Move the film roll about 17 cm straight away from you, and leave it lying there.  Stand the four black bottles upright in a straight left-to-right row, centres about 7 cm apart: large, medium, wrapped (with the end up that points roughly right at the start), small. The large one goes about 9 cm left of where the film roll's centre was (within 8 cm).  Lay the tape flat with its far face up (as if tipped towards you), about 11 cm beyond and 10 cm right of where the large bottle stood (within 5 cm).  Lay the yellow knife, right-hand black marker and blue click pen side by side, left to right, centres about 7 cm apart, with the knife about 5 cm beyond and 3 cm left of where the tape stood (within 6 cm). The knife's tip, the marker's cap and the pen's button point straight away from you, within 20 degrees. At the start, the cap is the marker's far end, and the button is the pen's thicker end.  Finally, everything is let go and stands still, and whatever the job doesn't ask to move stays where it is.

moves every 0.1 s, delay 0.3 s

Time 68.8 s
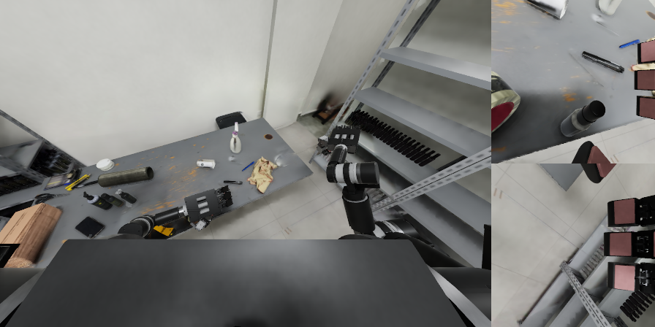C553 R621638377485563576599504516039e621648272 L465683315559575471459497409080e367654223 E500552

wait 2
L498504502500495500483
L496509504501489500483
L493517506500480500500
L490523509499472500500
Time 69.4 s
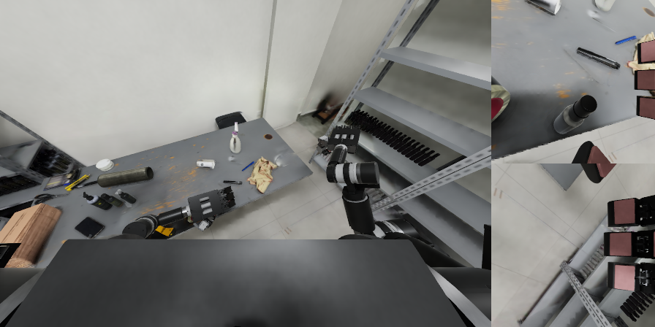C553 R621638377485563576599504516039e621648272 L466684315560575472461497408071e370655222 E500552

L492528506499474500500
L494530505500478500500
L497528504500487499500
L500526503499494499500
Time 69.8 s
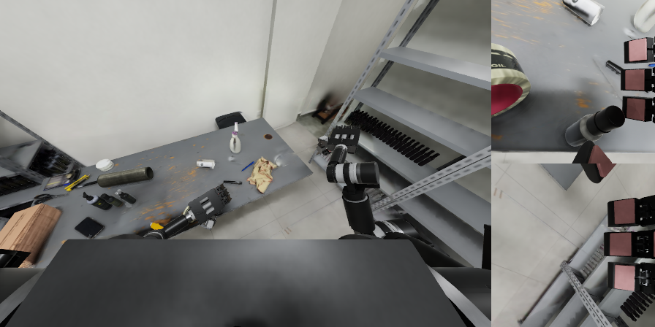C553 R621638377485563576599504516039e621648272 L462691319565576494493498400063e382653207 E500552

L499518505
L501510503
L500505502
hold
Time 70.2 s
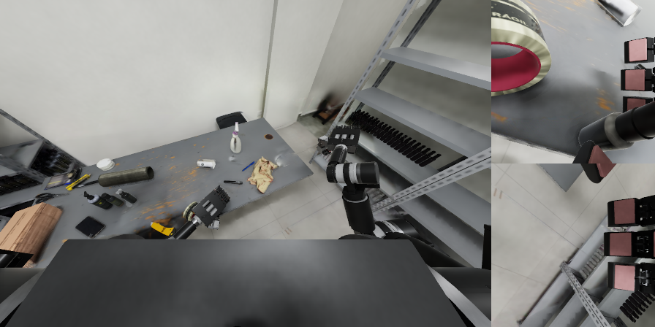C553 R621638377485563576599504516039e621648272 L461702321566575505510498401063e387652204 E500552

hold
hold
hold
L500500501500500500460
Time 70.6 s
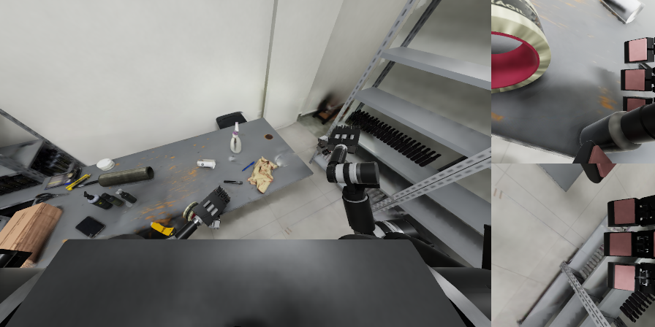C553 R621638377485563576599504516039e621648272 L461704322566575505510498401063e385653207 E500552

L501500502500500500460
L501500502
L501500502
L500500502
hold
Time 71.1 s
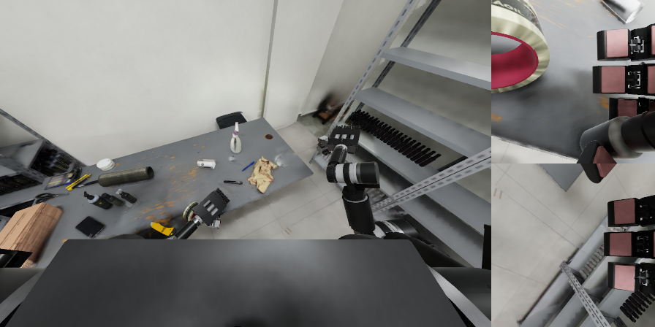C553 R621638377485563576599504516039e621648272 L461704322566575505510498401024e385653207 E500552

hold
hold
hold
L496491501
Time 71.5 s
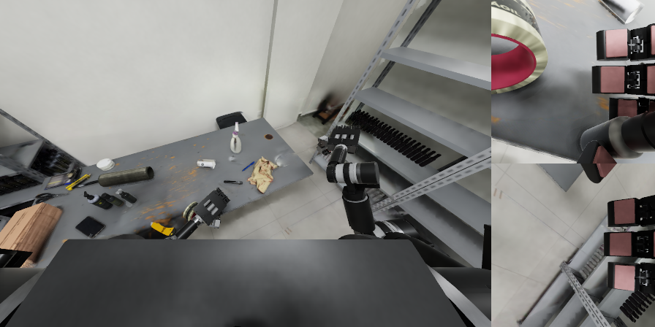C553 R621638377485563576599504516039e621648272 L461704323566575505510498401023e386653207 E500552

L492483501
L483469503
L475457506
L466464514
L461475522
L455489532
